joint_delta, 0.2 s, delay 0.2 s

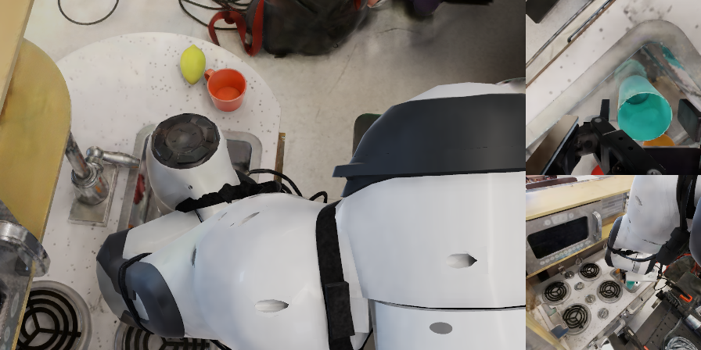R joints 24 67 -29 -106 72 154 -17, 531 -112 -9, 0 0 -100, 65 76 0, 66. Camera 406 223 970, 6 -43 -90, -99 -13 0

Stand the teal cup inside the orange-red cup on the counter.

R498505502506501502500460
